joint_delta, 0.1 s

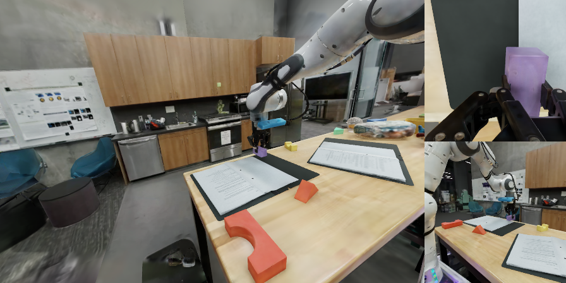R joints -10 23 1 -102 -2 126 4, 640 -109 62, -1 -1 -100, 22 97 -1, 31. Camera 152 499 369, 81 -51 -30, -56 -82 -10

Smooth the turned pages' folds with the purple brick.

R473449493450510502455469
